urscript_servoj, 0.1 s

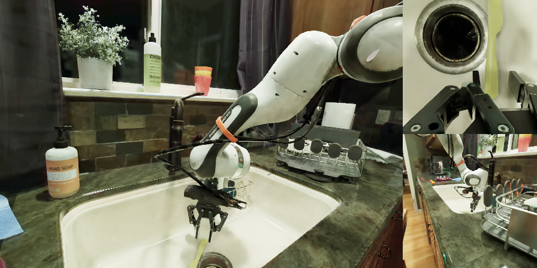R joints 31 56 -12 -93 35 141 45, 588 256 -180, -13 17 -98, 77 64 1, 41. Camera 129 602 280, 82 -55 -19, -54 -84 7
servoj([0.5462, 0.9757, -0.2028, -1.6215, 0.6074, 2.4650, 0.7829])
rq_move(136)

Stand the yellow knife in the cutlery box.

servoj([0.5419, 1.0313, -0.2039, -1.5620, 0.5930, 2.4527, 0.7882])
rq_move(133)
